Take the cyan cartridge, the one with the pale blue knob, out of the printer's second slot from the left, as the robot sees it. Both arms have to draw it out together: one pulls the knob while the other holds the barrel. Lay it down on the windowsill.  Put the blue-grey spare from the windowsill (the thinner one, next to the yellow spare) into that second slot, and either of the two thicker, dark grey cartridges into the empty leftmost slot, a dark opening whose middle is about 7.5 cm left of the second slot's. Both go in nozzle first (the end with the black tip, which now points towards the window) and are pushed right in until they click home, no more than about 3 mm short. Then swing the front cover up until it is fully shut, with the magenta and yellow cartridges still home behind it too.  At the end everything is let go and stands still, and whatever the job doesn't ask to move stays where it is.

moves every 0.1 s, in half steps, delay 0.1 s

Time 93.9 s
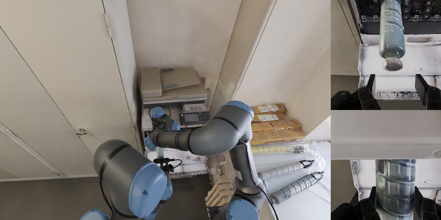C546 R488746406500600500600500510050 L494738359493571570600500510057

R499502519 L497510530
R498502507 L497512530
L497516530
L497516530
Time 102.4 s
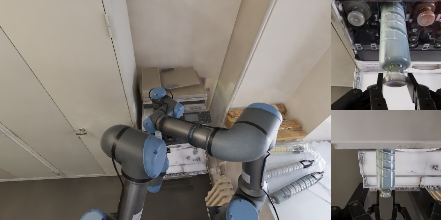C546 R492709406500600500599500511070 L490742391492570571599500511036

R508466500 L498502532
R508466498 L498502532
R508466498 L496500532
R506476499 L498500523
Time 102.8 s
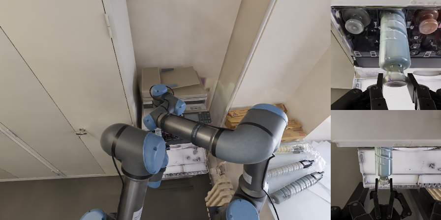C546 R493704405500600500599500511070 L490743397492570571599500511036

R506476500 L498500523
R506474500 L498502525
R508466500 L498502532
R508466498 L498500532
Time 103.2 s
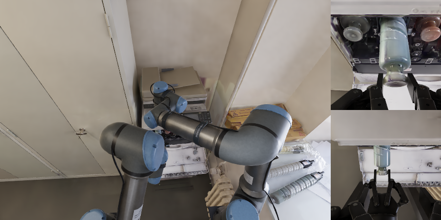C546 R495698405500600500599500511070 L489743402492570571599500511036

R508466498 L498500532
R508466498 L498500533
R508466500 L498502532
R506476500 L498502523
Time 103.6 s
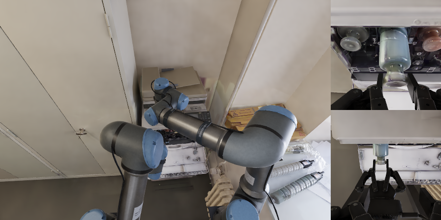C546 R496692405500600500599500511070 L488743408492570571599500511036

R506476500 L498502523
R506474499 L498500525
R508466498 L498500532
R508466498 L498500532
